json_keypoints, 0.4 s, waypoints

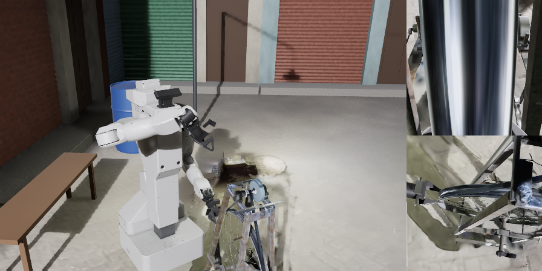R 636 -48 1163, 4 56 -83, 100 -7 0, 90. L 512 124 583, 91 -19 -37, -20 -98 1, 42. Base. Head 0 41. Camera 2040 -991 1840, -79 51 -34, 55 84 0
{"right": {"points": [631.6, -114.5, 1262.2, 581.6, -43.8, 1162.7, 690.8, -51.6, 1162.6]}, "left": {"points": [403.3, 147.6, 627.7, 505.9, 94.3, 583.3, 518.4, 154.7, 582.5]}, "base": [0.0, 0.0, 0.000], "head": [0.000, 0.715]}

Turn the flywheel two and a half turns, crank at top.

{"right": {"points": [631.6, -114.6, 1262.3, 581.4, -43.8, 1162.8, 691.1, -51.7, 1162.6]}, "left": {"points": [437.7, 140.5, 696.0, 529.0, 96.2, 627.3, 539.1, 145.4, 627.2]}}
